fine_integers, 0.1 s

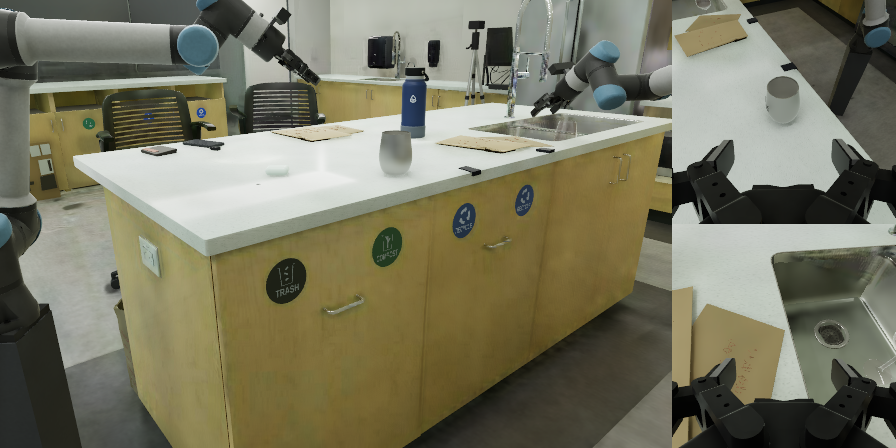R 767 -590 100, 67 30 -68, 45 -89 5, 85. L 289 168 245, 17 -75 -63, -97 -22 0, 85. Camera -981 119 325, 94 0 -33, -1 -100 -1
76729,-58992,9980,-26764,-6599,-11814,8487,28937,16844,24534,19072,-15234,9051,8473

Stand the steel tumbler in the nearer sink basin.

69140,-50606,11033,-26647,-7900,-10834,8500,28884,17132,24283,19132,-15281,8990,8496
